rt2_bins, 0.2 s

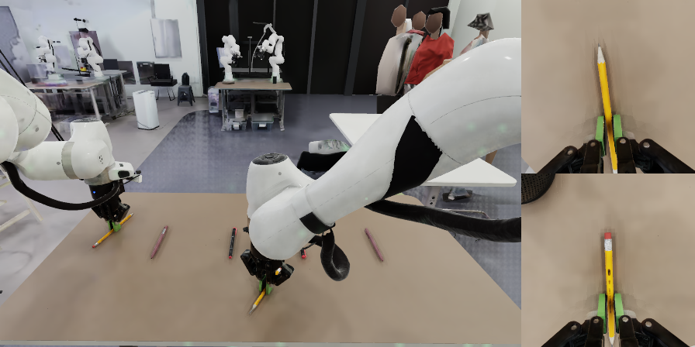R 390 -18 13, 0 0 -100, -49 -87 0, 7. L 627 459 13, 0 0 -100, -26 -96 0, 7. Camera -115 2 577, 89 -1 -45, 0 -100 1

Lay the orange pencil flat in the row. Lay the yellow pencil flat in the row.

0 128 128 129 128 128 128 255 128 127 128 128 128 128 254
